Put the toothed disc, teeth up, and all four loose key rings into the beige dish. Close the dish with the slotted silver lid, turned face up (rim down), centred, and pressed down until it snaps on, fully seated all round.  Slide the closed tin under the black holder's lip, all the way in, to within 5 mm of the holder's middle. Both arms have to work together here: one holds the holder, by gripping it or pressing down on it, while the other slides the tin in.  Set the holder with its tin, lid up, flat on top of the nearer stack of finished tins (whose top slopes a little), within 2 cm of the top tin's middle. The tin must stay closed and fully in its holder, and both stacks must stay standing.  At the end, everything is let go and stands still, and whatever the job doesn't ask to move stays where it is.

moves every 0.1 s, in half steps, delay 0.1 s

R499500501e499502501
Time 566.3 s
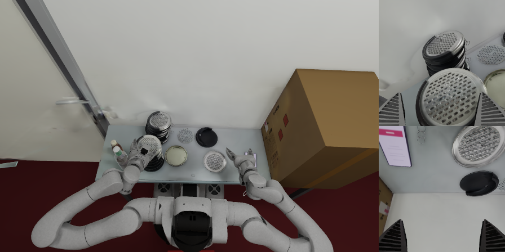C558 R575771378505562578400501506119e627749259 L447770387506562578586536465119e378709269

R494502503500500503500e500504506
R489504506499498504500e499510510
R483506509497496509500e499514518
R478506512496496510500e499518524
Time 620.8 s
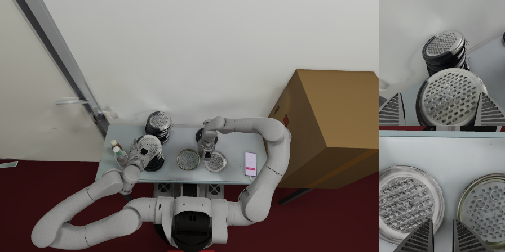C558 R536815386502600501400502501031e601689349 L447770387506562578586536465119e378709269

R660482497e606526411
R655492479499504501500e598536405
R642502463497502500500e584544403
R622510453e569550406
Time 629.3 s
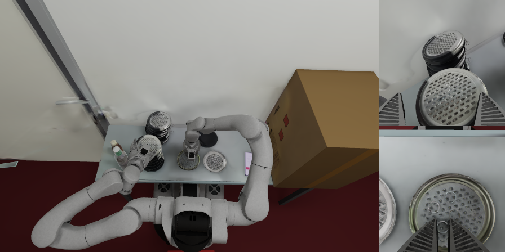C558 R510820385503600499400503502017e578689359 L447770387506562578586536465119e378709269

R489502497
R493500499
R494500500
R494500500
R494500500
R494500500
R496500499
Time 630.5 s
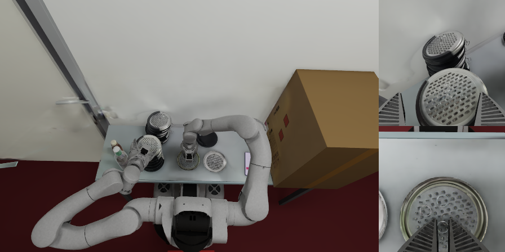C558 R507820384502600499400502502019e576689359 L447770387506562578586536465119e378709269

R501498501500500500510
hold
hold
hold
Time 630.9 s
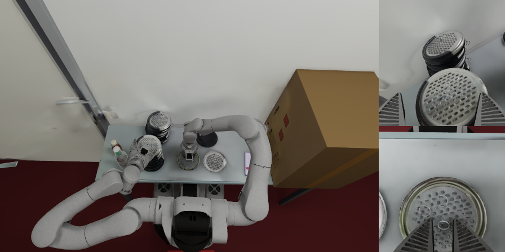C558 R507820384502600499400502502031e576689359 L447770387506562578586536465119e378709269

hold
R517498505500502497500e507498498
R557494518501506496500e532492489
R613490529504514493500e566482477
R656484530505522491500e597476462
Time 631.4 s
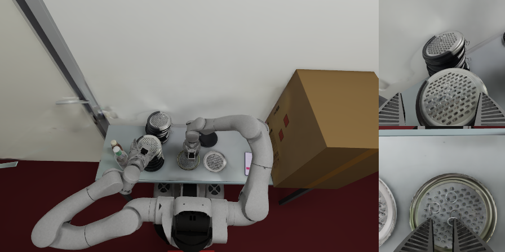C558 R515820386504600499400504505031e581688358 L447770387506562578586536465119e378709269

R673482518505526494500e616476444
R674482496504528496500e624482427
R653486472503528500500e624494416
R623494451500528506500e615506408
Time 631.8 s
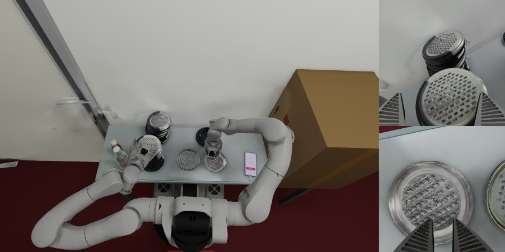C558 R549818387509600501403509521031e602685347 L447770387506562578586536465119e378709269

R587500440499524510500e598516408
R553502440497518511500e578522417
R526502453499514510500e556522435
R511500471499508507500e533516459
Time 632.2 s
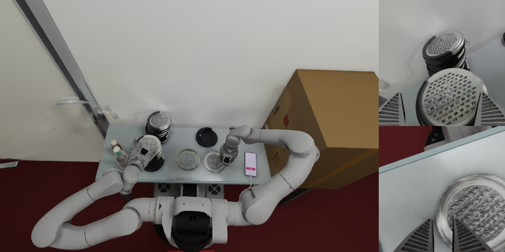C558 R565819375504600498406504535031e620687331 L447770387506562578586536465119e378709269

R504498490e514506483
R503500497
R503502497
R503502497
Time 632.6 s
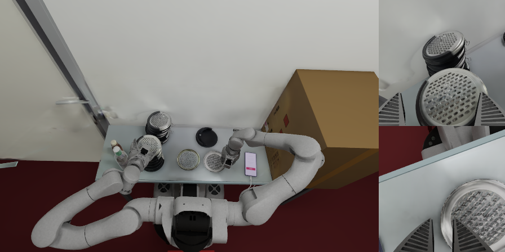C558 R566818373501600498407502537031e623689327 L447770387506562578586536465119e378709269

R503502497
R503502497
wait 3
R500510500
R500518500
R499522499
R499518501e507524501
R499514501500502500489e510526498
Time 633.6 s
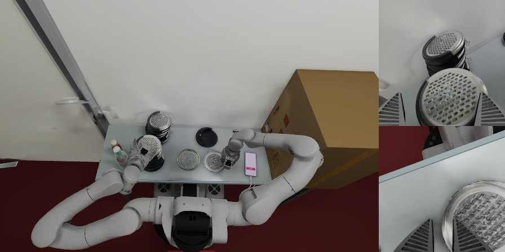C558 R566821372502600498407502536031e623691328 L447770387506562578586536465119e378709269

R500510500500502500489
R500506500500502500474
R499502501501500501481
R497500503501500501494
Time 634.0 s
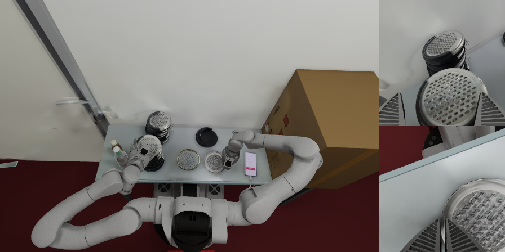C558 R566823372502600498407502537006e624693327 L447770387506562578586536465119e378709269

R499500501500500500494
R499500501500500500494
R499488501
R499476501
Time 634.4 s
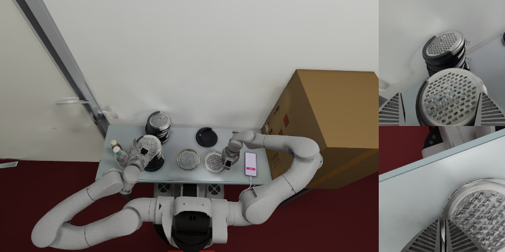C558 R566823372502600498407502537006e624693327 L447770387506562578586536465119e378709269

R499468501
R499466501
R499468501e508504486
R499480501e507508490
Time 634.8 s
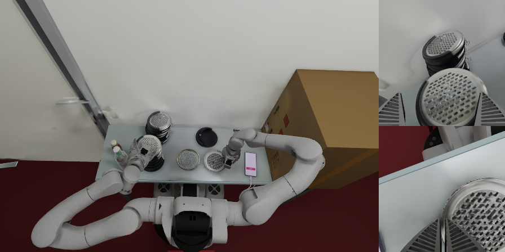C558 R566817372502600498407502537006e625692325 L447770387506562578586536465119e378709269

R497494500
hold
hold
L518500495497506497500e500504503
L566500477491520492500e497514511
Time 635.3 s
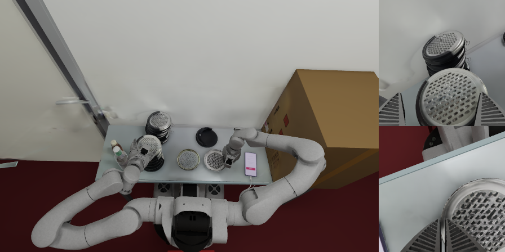C558 R566816373501600498407502537006e625693324 L447771387507562578586536464119e378710269

L616498447484536485500e496524521
L645488419480548484500e497528530
L640478401480552486500e497524535
L609476402486546492500e498516531
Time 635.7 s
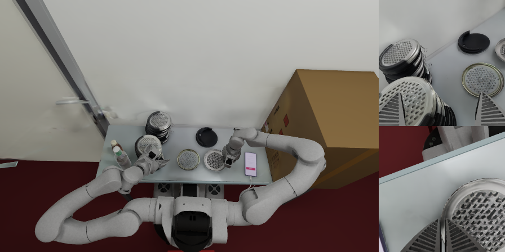C558 R566816373501600498407502537006e625693324 L472771372533570564576520438119e378713273

L563480433493532496500e499510518
L523490472497514500500e500504508
L503498494
hold
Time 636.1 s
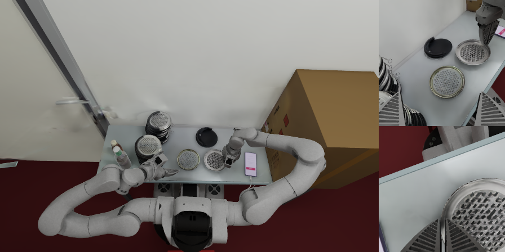C558 R566816373501600498407502537006e625693324 L484768361546572553564514424119e378715276

hold
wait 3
L501504499497498497500e500506494
L503510497490494488500e500516486
L503518497481488476500e502532472
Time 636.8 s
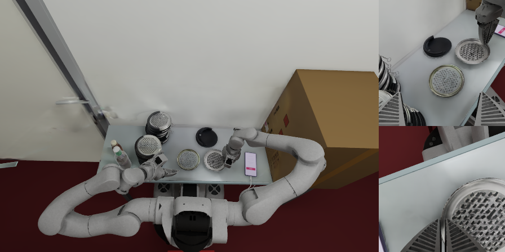C558 R566816373501600498407502537006e625693324 L484769360546572551564512424119e378716276

L504524498472480465500e503544459
L504530498465474456500e508554447
L506534500460470449500e515562434
L506536500459466442500e526566423
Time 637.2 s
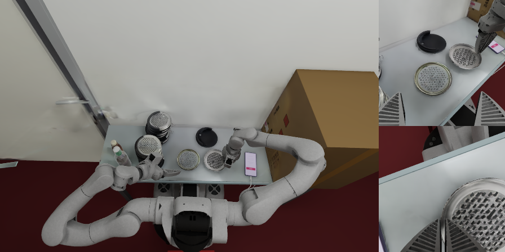C558 R566816373501600498407502537006e625693324 L485775359558570542573479434119e379725268

L506536503459462439500e538570410
L504536504459458436500e551568405
L503536506461456433500e565562399
L502536504464456433500e578556397
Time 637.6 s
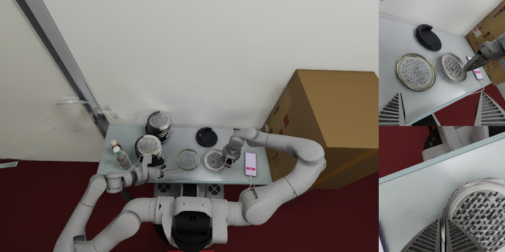C558 R566816373501600498407502537006e625693324 L488784357575553540566433465119e387738252

L503534503469456437500e586546403
L502530504471458443500e591536413
L503526506476460450500e591528424
L502522507480464457500e589518435
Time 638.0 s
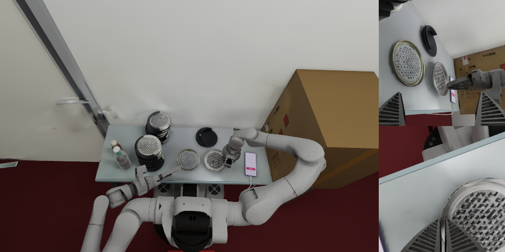C558 R566816373501600498407502537006e625693324 L490790357580529552535407498119e403747234

L503514506486468465500e576510448
L500510506491476475500e560504463
L495506506495484485500e538502478
L492504506497492494500e517500491
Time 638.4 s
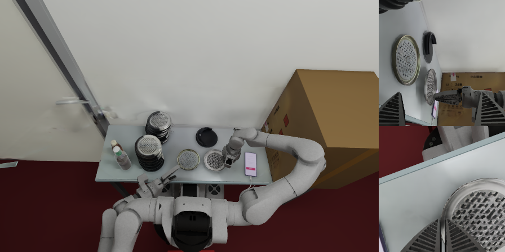C558 R566816373501600498407502537006e625693324 L492793357575517564513401510119e416750225

L493502504
L496500504
L496500504
L496500504
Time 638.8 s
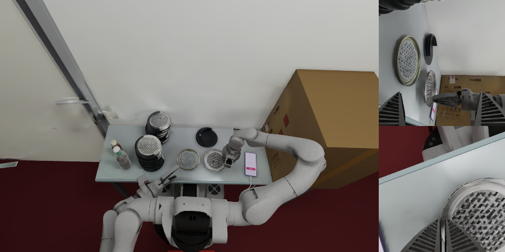C558 R566816373501600498407502537006e625693324 L491793357574516565511401512119e417750224

L497500503
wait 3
R487494502e496494504
R452476504499502504494e482482522
R408458501497502509494e464466541
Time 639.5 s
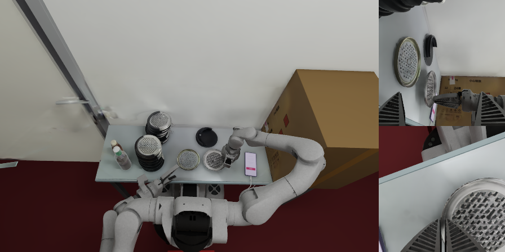C558 R563814373500600498407501537006e624691326 L491793357574516565511401512119e418750224

R372446489496500510494e445454555
R352444470492498509494e431452564
R350448449489498506494e421454563
R367460434487498505494e421460555
